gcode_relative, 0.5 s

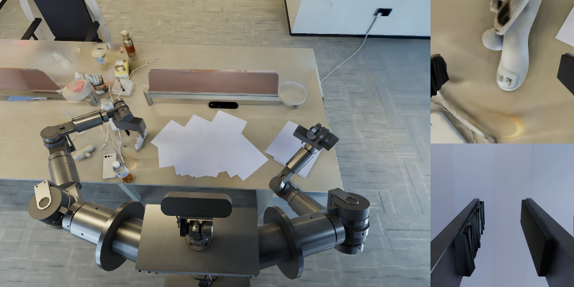R 560 -543 99, 27 -17 -95, -57 -82 -1, 28. L 583 461 85, 0 0 -100, -16 -99 1, 84. Camera -166 -46 1362, 49 2 -87, 4 -100 0

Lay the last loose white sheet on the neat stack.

T1 G91 G1 X3.5 Y-37.7 Z-27.3 A-1.1 B-1.1 C-0.8 S28.0
T2 G91 G1 X0.0 Y0.0 Z0.0 A0.0 B0.0 C0.0 S84.9
